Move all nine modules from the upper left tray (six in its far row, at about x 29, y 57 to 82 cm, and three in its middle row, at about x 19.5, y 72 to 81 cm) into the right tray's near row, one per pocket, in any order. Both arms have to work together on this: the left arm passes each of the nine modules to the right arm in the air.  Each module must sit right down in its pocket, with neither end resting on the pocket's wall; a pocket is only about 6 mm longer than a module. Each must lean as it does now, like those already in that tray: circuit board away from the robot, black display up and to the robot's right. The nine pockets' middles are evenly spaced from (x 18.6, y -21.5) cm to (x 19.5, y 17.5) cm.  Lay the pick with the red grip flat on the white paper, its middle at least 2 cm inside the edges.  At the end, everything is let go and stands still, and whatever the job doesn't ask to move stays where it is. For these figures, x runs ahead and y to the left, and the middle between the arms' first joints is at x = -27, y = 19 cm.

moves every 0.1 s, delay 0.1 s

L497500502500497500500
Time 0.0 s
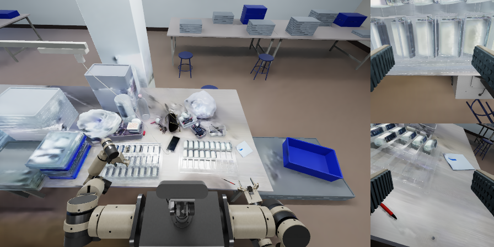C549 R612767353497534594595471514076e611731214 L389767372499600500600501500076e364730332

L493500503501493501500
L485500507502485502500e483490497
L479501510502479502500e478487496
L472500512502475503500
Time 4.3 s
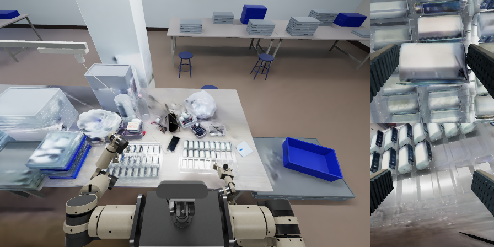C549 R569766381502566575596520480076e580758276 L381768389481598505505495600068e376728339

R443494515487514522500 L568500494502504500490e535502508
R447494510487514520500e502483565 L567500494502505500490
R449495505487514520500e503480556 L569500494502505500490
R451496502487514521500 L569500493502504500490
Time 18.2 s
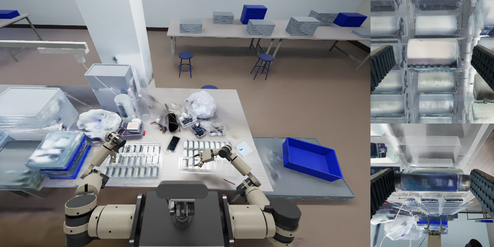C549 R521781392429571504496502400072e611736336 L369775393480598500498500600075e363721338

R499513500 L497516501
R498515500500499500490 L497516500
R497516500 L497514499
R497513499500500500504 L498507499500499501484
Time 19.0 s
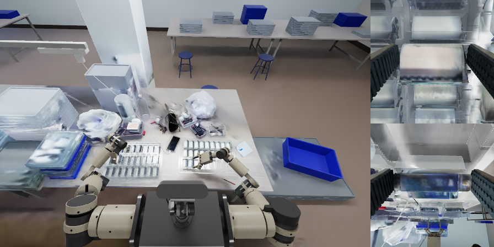C549 R520790392429571504496502400074e609738334 L367782393478598500497500600068e363724336

L500500500500500500492
hold
hold
R502494499 L501493500
R504487499 L501486500
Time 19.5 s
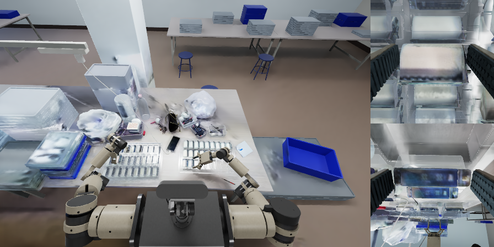C549 R520789392429571504496502400075e609738334 L367781393478598499497500600068e363723337

R502479499 L505474500
R498473498501501500500 L509464500
R479476495502503500500 L524475499501502499490
R462482492503504500500 L538487497502503499490
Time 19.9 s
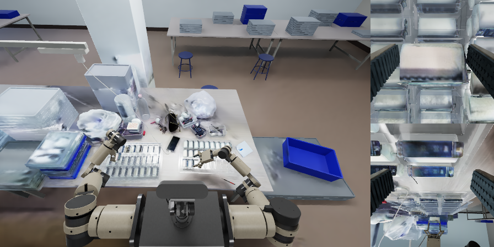C549 R519780391429571506495503400075e610737335 L371770392478598500497500600068e366719340

R451483487503504500500e467507494 L551495494502504500490
R444482485503505500500e459505492 L561500493503505500490
R440480484504505501500 L565501492503505499490
R441480484504505501500 L564501492502505499490
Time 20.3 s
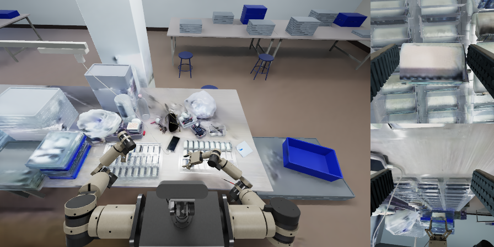C549 R497772386430570515487508401075e596738333 L394768390479598505503496600068e378722343

R448482486503505500500 L564500493502506499490e535498508
R454484488503504500500 L565500492503506499490e537497507
R469490492502502500500 L563500492503505500490
R482494495501501500500 L564500492502505499490
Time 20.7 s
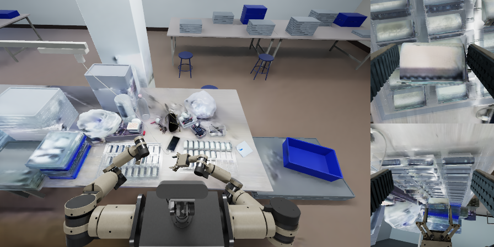C549 R476765381432569523480513403075e582735331 L422768387480598510511492599068e395723346

R492497498e501494505 L564500492502505499490
Re507494508 L563500492503505500490
L556499493503504500490e548498490
L550499493502504499490e545498487
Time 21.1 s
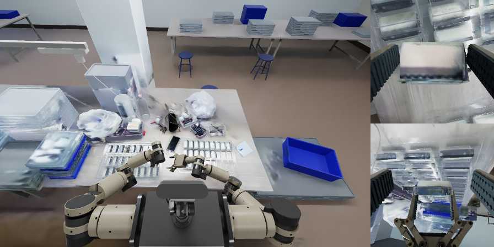C549 R473764379432569524479514403075e580733332 L450768384482597515518488598068e414721345

L535501493500503499490
L521500496
Re505496505 L510500499
Re505496505
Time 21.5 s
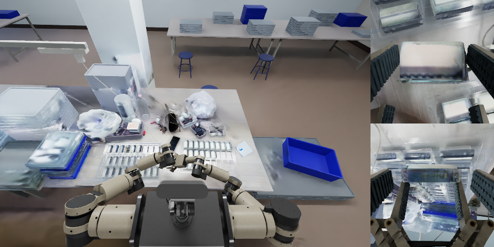C549 R473764380432569524479514403075e580733332 L463768382483597517521487597068e426719342

hold
hold
hold
hold
